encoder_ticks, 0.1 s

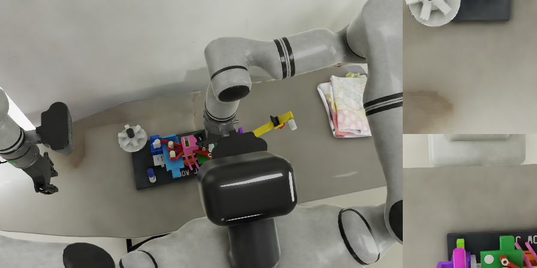R joints 105 76 -147 -92 102 78 -91, 291 -14 145, 14 1 -99, -2 100 1, 24. L joints -53 -29 146 97 67 70 -114, 278 363 132, 0 0 -100, -100 -2 0, 32. Camera -61 85 870, 47 -9 -88, -20 -98 0
3238,2918,373,999,3205,2932,1010,24,1450,1721,3711,3153,2807,2849,750,32

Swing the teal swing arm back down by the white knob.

3230,2929,364,998,3194,2921,1015,24,1450,1721,3711,3153,2807,2849,750,32
